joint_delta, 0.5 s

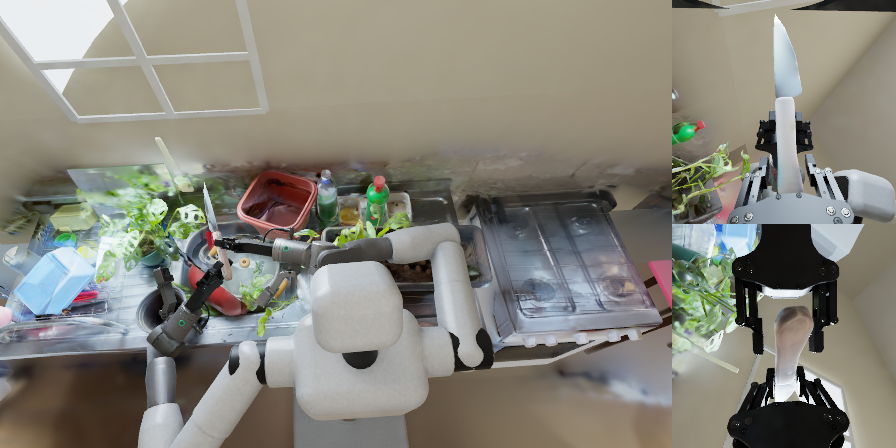R joints 77 7 -80 -110 -51 14 26, 294 312 400, 25 97 -3, -55 17 82, 25. L joints 67 38 -52 -120 -124 50 -59, 246 312 371, 59 -64 50, -48 22 85, 44. Camera -160 48 1242, 50 -2 -87, -6 -100 -1

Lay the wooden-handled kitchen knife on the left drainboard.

R500500500499500501500521 L503503497491490496510456
